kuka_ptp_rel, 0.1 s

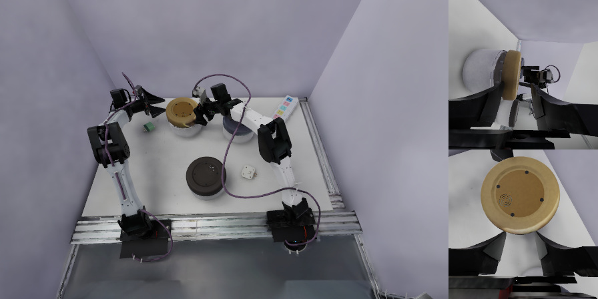R joints 30 135 115 -16 -32 -20, 503 69 119, 35 80 -50, 92 -40 -1, 69. L joints 12 140 109 2 73 -60, 559 247 153, 44 -89 -13, 4 -13 99, 64. Camera -135 6 857, 51 -5 -86, -8 -100 2

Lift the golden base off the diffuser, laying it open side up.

R: PTP_REL {A1 -0.03, A2 0.06, A3 0.07, A4 -0.23, A5 0.04, A6 0.05}
R: GRIP(69.0)
L: PTP_REL {A1 0.00, A2 0.03, A3 0.23, A4 -0.56, A5 -0.04, A6 0.19}
L: GRIP(65.0)
